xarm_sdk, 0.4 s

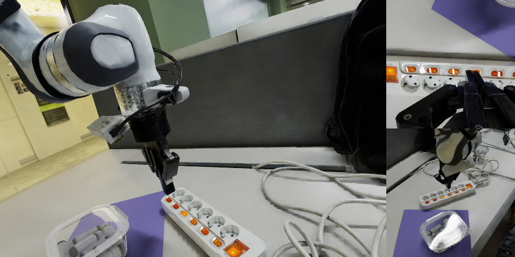R 493 -28 129, -2 -2 -100, 45 89 -2, 0. Camera 178 -322 352, 82 52 -25, 47 -85 -22
arm.set_servo_cartesian([492.6, -27.8, 128.5, -178.8, -0.5, 153.4])
arm.set_gripper_position(5)

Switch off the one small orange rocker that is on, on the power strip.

arm.set_servo_cartesian([510.7, -18.0, 101.8, -179.9, -0.2, 151.6])
arm.set_gripper_position(3)
